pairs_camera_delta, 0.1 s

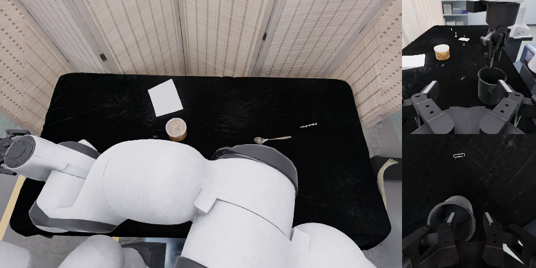R -357 159 730, 1 38 92, 76 59 -25, 41. L -539 64 709, 94 13 31, 1 91 -41, 85. Camera 861, -1 -41 -91

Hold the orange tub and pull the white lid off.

R: position x=+28 y=-24 z=+0 rotation rx=-1.5 ry=+2.5 rz=+5.5 grip=+40 | L: position x=+7 y=-3 z=+2 rotation rx=+0.0 ry=-0.3 rz=-0.7 grip=+1
